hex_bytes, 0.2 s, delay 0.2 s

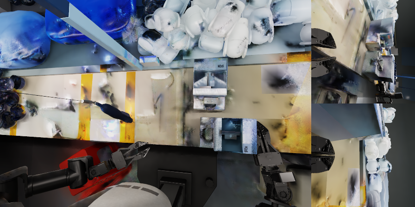R 206 822 -32, -16 22 96, 99 7 14, 0. L -266 812 -140, 85 30 43, 45 1 -90, 18. Camera 849, -27 96 7, 96 27 0

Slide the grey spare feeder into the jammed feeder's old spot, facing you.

800800800800800800FFF80E896879775823831CD3
